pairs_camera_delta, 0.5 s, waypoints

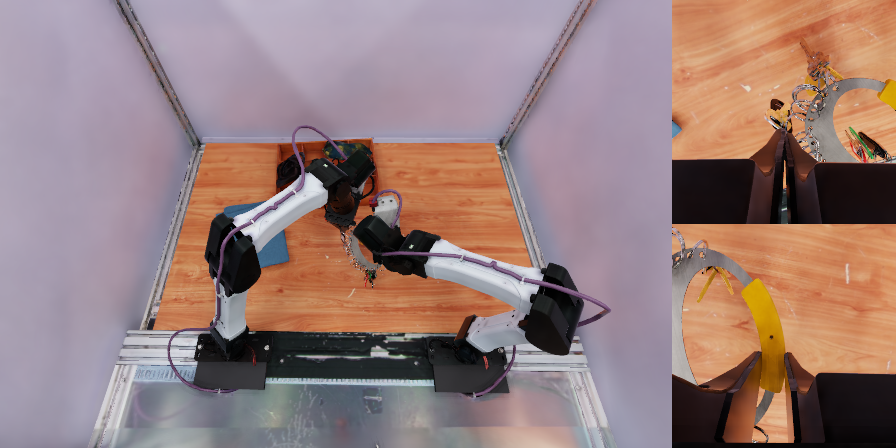R 124 61 894, -4 -24 97, 98 -18 -1, 18. L 23 7 907, 18 26 95, 93 27 -25, 2. Camera 944, -1 -51 -86

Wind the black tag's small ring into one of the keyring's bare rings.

R: position x=-1 y=+0 z=+0 rotation rx=+0.0 ry=-0.4 rz=+0.2 grip=-18 | L: position x=+4 y=-3 z=+3 rotation rx=-0.1 ry=+0.5 rz=+0.4 grip=-2
